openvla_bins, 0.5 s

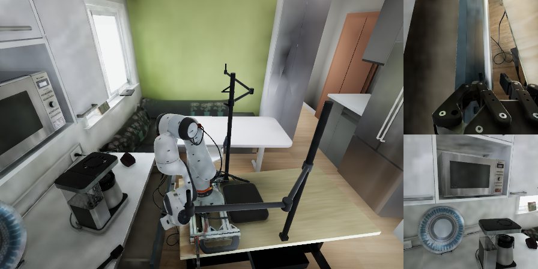R -201 512 1219, -35 34 87, 90 38 21, 35. Camera 976, 0 -87 -50

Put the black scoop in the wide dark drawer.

128 128 128 128 128 128 103
